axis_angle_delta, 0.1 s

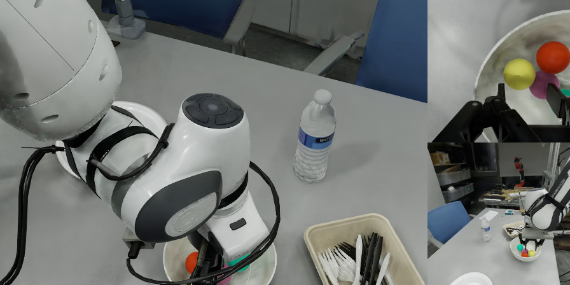R 483 -61 63, 0 0 -100, 91 41 0, 52. Camera 105 -353 835, 56 43 -71, 61 -79 0

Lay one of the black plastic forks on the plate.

position: 0.4 0.0 -0.2; rotation: 0.28 0.72 0.64 0.1; gripper: 5.2
